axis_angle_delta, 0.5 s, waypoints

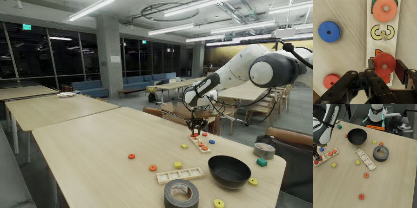R 657 -273 54, 0 0 -100, 57 82 0, 36. Camera 189 554 508, 69 -68 -26, -71 -71 -1

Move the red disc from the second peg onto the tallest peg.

position: 1.7 -1.2 5.1; rotation: 0.36 0.76 -0.54 0.2; gripper: 2.0
